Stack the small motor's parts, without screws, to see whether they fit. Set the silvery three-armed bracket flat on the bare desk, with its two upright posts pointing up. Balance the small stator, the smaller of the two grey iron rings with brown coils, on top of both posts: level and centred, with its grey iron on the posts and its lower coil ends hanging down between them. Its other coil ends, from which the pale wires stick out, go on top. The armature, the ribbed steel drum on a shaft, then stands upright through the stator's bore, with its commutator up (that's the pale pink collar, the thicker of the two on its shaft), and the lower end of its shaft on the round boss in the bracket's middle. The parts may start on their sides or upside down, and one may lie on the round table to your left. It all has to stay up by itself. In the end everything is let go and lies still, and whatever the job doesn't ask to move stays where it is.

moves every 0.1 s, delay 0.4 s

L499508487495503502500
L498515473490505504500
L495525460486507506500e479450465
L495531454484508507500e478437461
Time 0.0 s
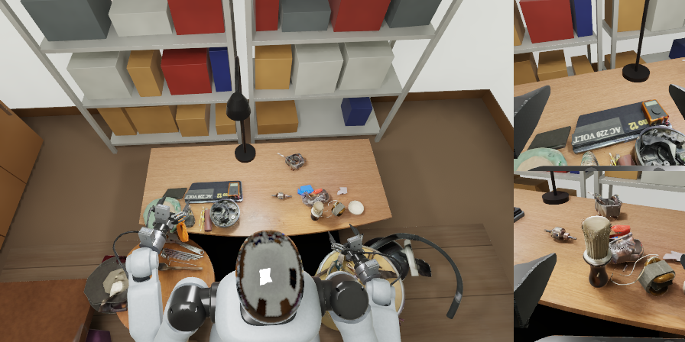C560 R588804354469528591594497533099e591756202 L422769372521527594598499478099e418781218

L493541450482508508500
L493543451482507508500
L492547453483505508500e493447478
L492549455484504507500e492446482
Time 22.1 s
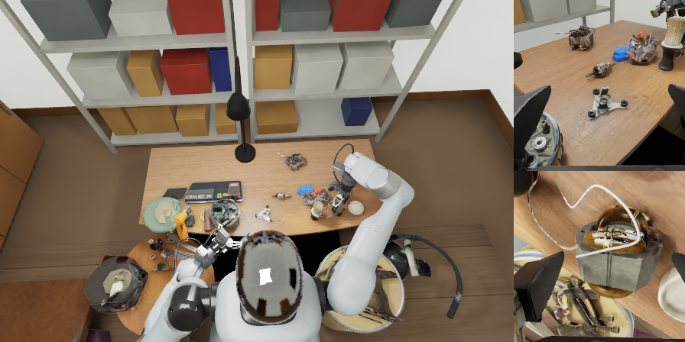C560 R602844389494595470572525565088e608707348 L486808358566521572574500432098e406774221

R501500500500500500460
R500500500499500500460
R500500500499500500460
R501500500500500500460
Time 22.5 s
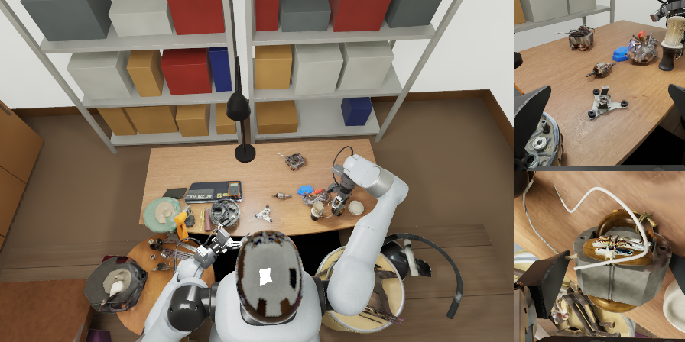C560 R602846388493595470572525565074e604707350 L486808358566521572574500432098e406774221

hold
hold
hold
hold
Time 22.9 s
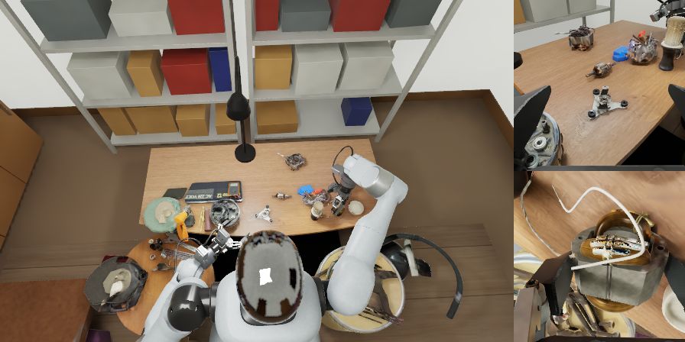C560 R602846388493595470572526565068e604708350 L486808358566521572574500432098e406774221

R501493502
R501486504
R500475512503501501490
R500469516505501502490e497473497
R493462523510501506490e503465490
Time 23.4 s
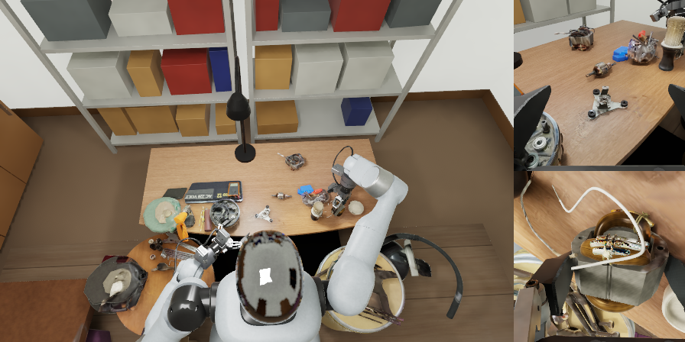C560 R602846388493595470572526565068e604707350 L486808358566521572574500432098e406774221

R488458528514500507490
R473456530518502511490
R462457528521502514490
R446461521521500516490
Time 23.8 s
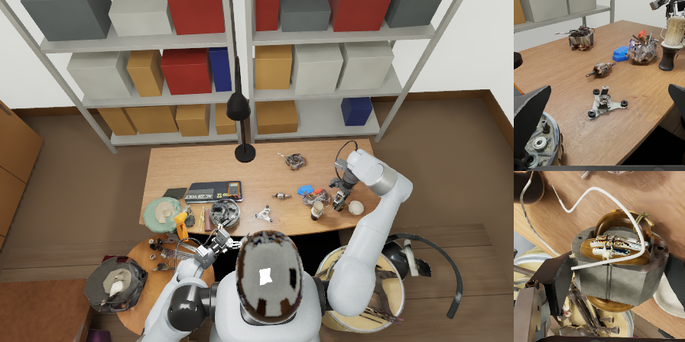C560 R601837393490596475571525565068e606700348 L486808358566521572574500432098e406774221

R439464516520500515490
R432470508518499515490
R430474504518499515490
R428480498517498514490
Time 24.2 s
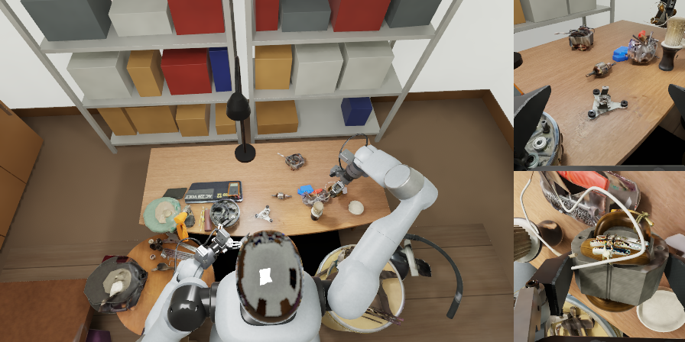C560 R592821404475597501570517570068e615687338 L486808358566521572574500432098e406774221

R428484494516498514490e522520483
R427489490516498514490e520528489
R427494487516498515490
R427501482515497515490
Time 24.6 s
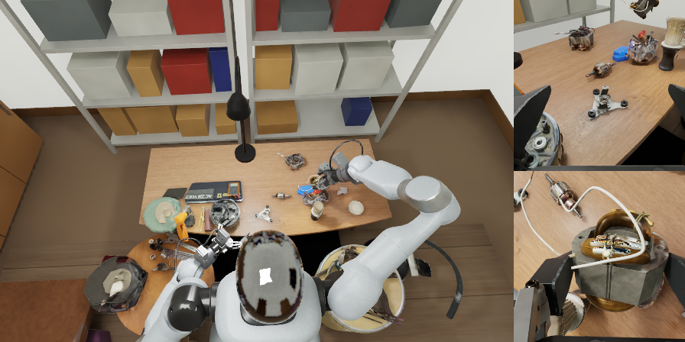C560 R568811409458587526567511573068e625685327 L486808358566521572574500432098e406774221

R431507479514497515490
R437518475514496515490e493547521
R440523473514496516490e488557524
R453532473513497516490
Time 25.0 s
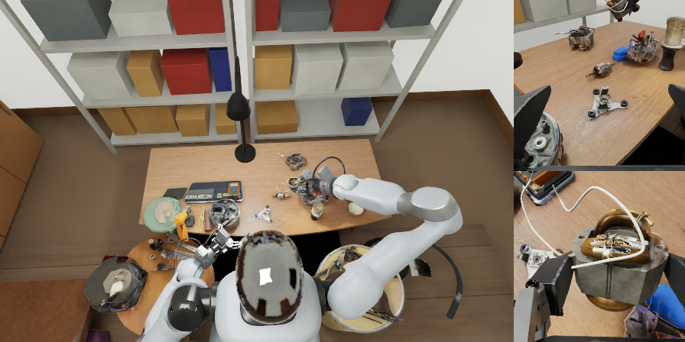C560 R541808406442569544564505577068e630695325 L486808358566521572574500432098e406774221

R461536475512497515490
R476538479509498513490e487568504
R485536483508499511490e493568491
R495527492507501509490
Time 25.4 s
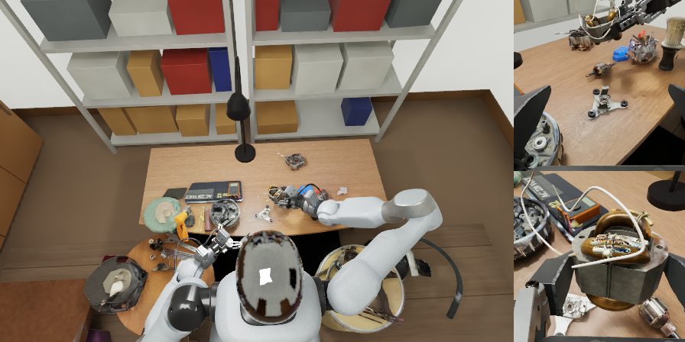C560 R518815397428544553560501580068e627714332 L486808358566521572574500432098e406774221

R498521496505500507490
R496508499503499504490e499522491
R497500503e503510493
R498494505
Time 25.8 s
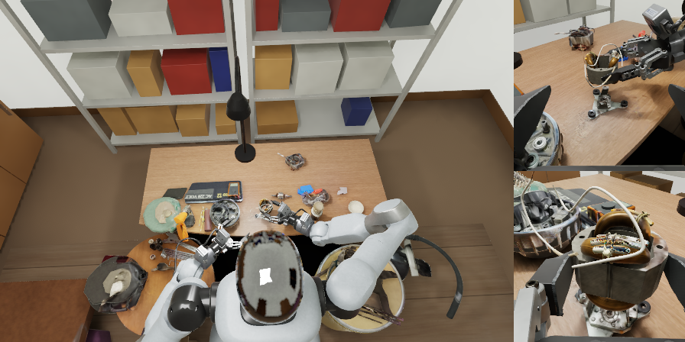C560 R509830387420525555557501582068e622737335 L486808358566521572574500432098e406774221

R499495504
R499496502
R499496503
R499496502
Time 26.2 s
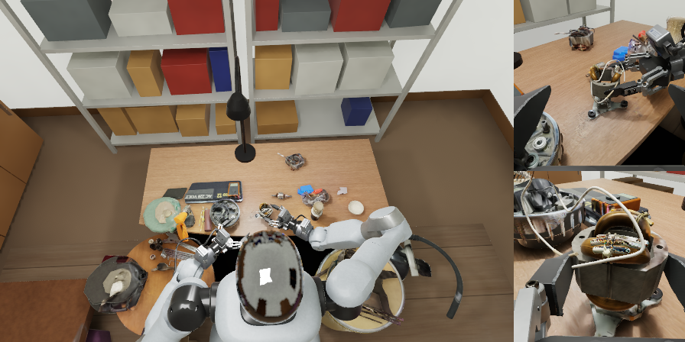C560 R509834386419520555556500583068e620746332 L486808358566521572574500432098e406774221

R499497501
R499498501
R499498501
hold
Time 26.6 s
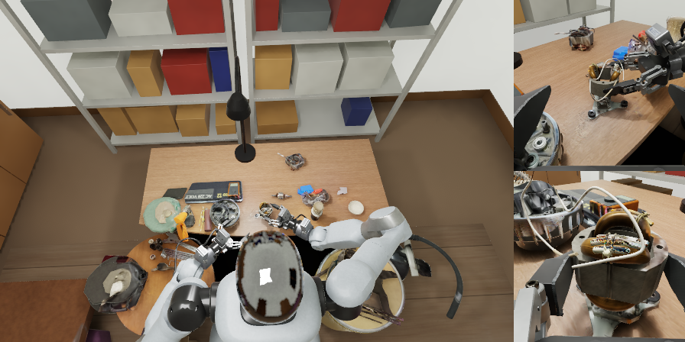C560 R509834386419519555556500583068e620746332 L486808358566521572574500432098e406774221

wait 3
R500502500
R500504500499500500490
R501507500e506511487
R499509498e508515483
R503507500
R503507501
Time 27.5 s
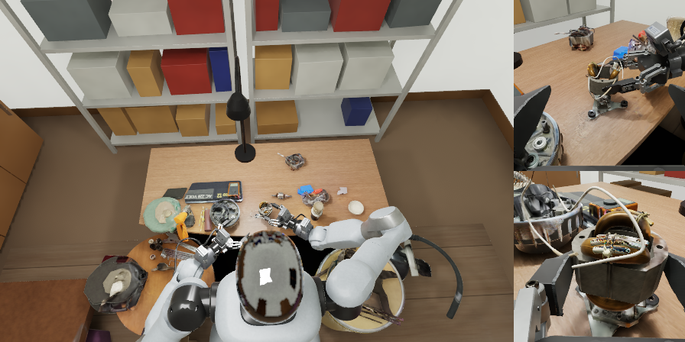C560 R509833387419519555556500583068e621746332 L486808358566521572574500432098e406774221

R501508500
R500509499e505514485
R498508498e506516482
R502506500
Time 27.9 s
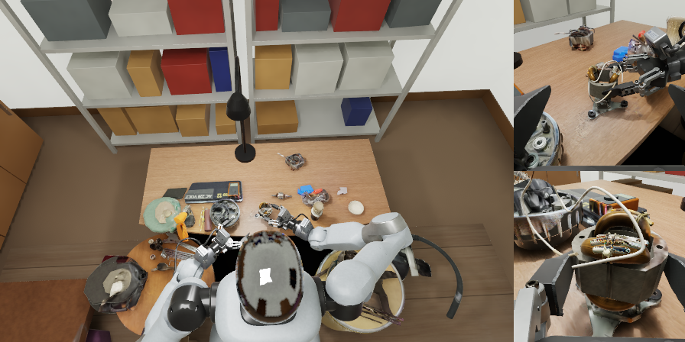C560 R508835387419519555556501583068e622750328 L486808358566521572574500432098e406774221

R503505501
R501504499
R501503499e503505492
R500503499e503504493
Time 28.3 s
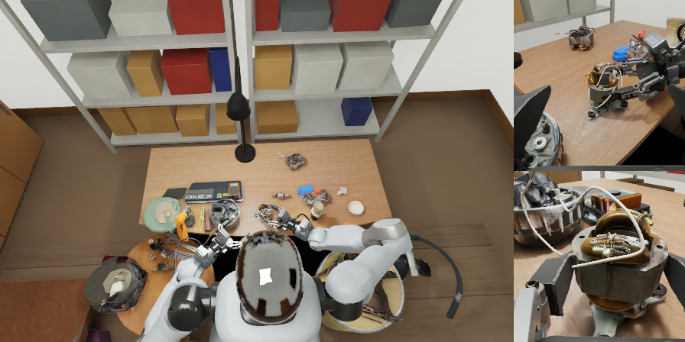C560 R508837387418519555556501583068e623754324 L486808358566521572574500432098e406774221

R501502500
R501503499
R500502499
hold
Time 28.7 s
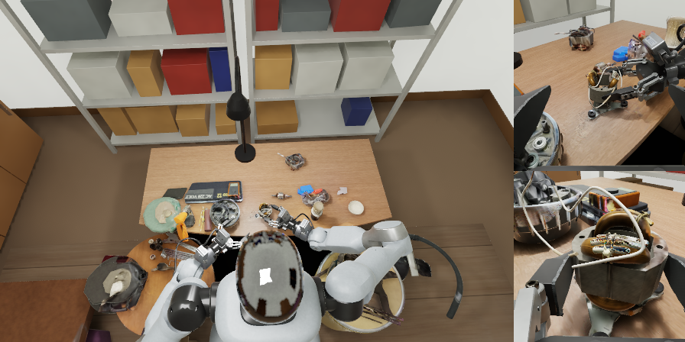C560 R508838387419519555556501583068e624755323 L486808358566521572574500432098e406774221

hold
hold
hold
hold
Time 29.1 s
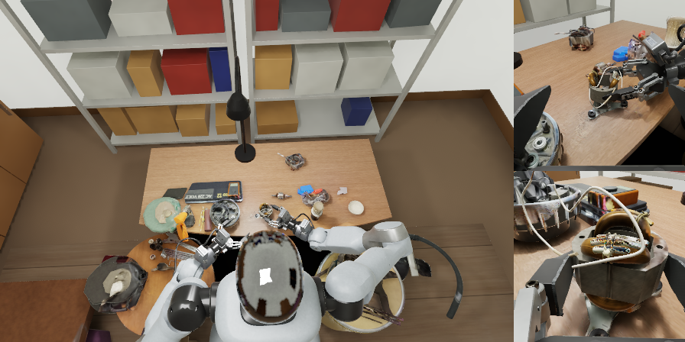C560 R509838387419519555556501583068e624755322 L486808358566521572574500432098e406774221

R500500500500500500521
R500500500500500500521
R500500500500500500519
R500502498499500499507
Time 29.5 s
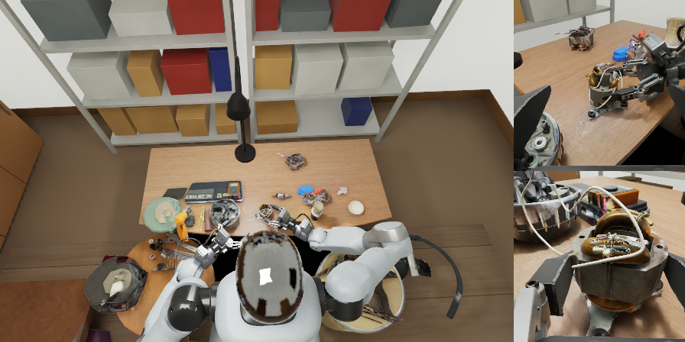C560 R509838387419519555556501583068e624756322 L486808358566521572574500432098e406774221

R500502498
R501502499
R503503500
R503502500
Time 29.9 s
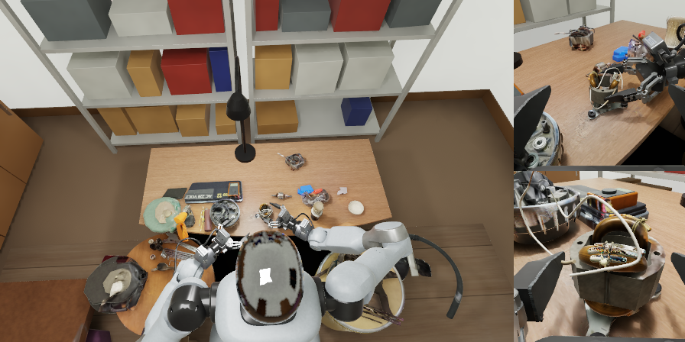C560 R508838387419519555556501583088e624756322 L486808358566521572574500432098e406774221

R508498496
R513495492
R517490487500499499500
R518486483500499498500e523489474
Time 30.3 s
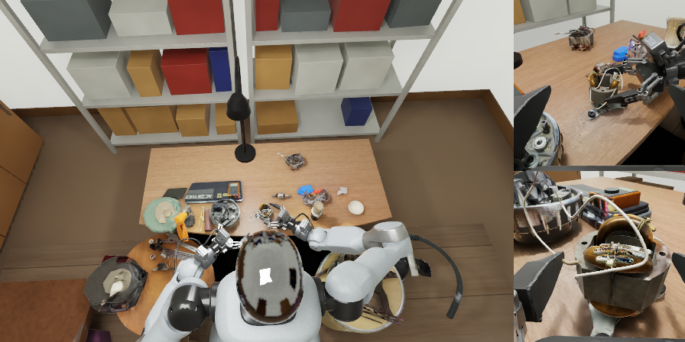C560 R508838387419519555556501583088e624755322 L486808358566521572574500432098e406774221

R515485483499496492494e525482472
R511483484499495488494
R505478494500493484485
R501480497498491481488
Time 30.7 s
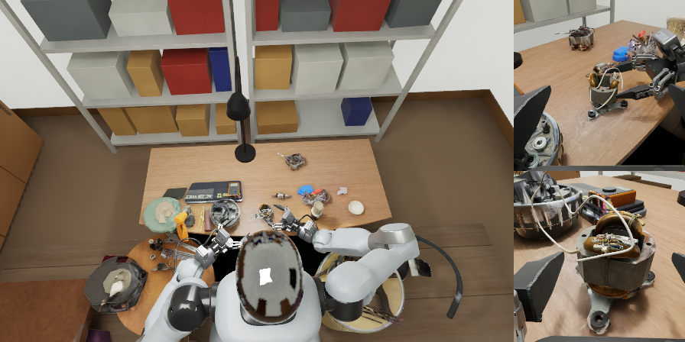C560 R514836383419521555556500583088e629751318 L486808358566521572574500432098e406774221

R502482507497490479482
R504485514496490478488
R508487526495491478483
R510489532495491478489e490490523
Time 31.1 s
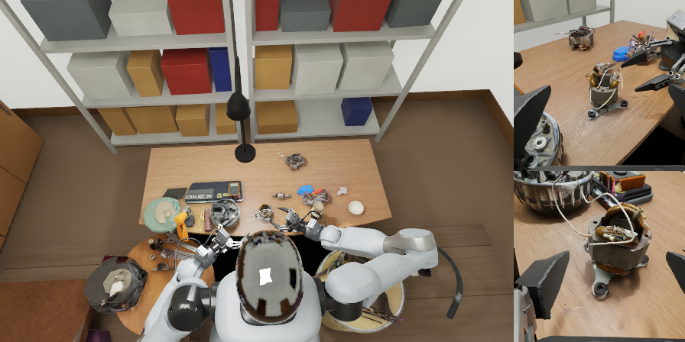C560 R520832378422540547548491587077e637742311 L486808358566521572574500432098e406774221

R513495538494491478487e483494532
R516499542493491479492
R520504543492492480494
R524509542492492480500
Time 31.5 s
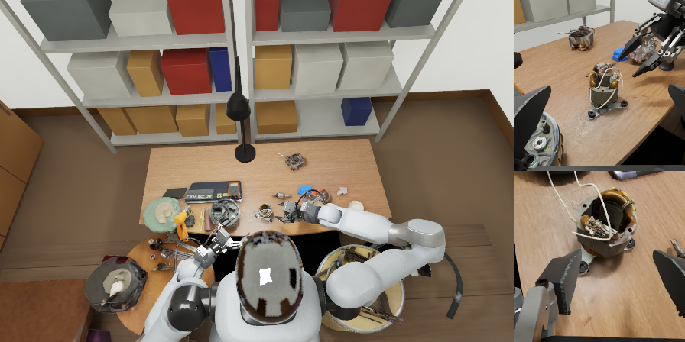C560 R524830383434568532532486594058e637732316 L486808358566521572574500432098e406774221

R525514535492493481500
R525514532492494483500
R520512523494496488500
R516510518496497491500
